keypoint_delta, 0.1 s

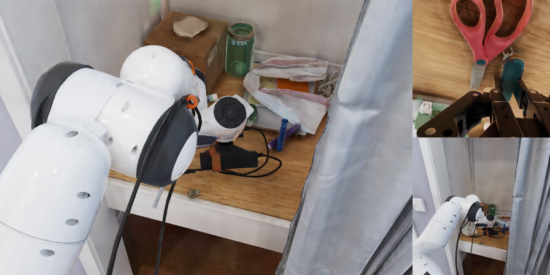R 34 862 789, -5 84 55, -100 0 -9, 20. Camera 877, 0 74 68, 100 0 0

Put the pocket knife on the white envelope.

R499493498478502496518502499
